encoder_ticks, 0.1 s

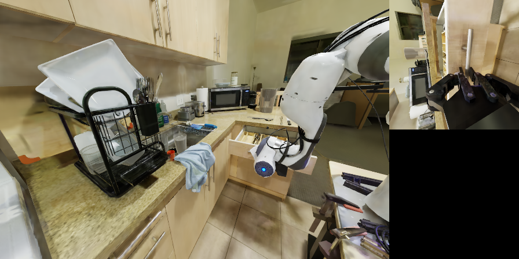R joints 40 41 -26 -134 -72 125 77, 442 -136 -90, 13 -93 -34, -5 33 -94, 21. Camera 327 672 382, 63 -69 -36, -75 -66 -5
2501,2516,1748,523,1234,3466,2929,21

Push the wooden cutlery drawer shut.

2500,2527,1744,527,1223,3476,2941,0
